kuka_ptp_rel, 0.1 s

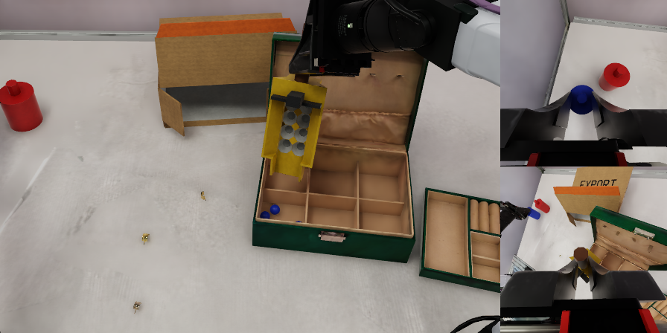R joints 29 82 76 -27 -8 17, 346 -72 253, 65 52 -55, 41 -85 -32, 18. L joints 25 102 48 28 17 8, 435 479 85, 90 14 -40, 15 -99 0, 39. Camera -246 -5 699, 67 0 -74, 1 -100 1

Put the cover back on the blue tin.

R: GRIP(4.8)
L: PTP_REL {A1 -0.05, A2 -0.98, A3 0.95, A4 -2.48, A5 -0.08, A6 0.05}
L: GRIP(39.7)
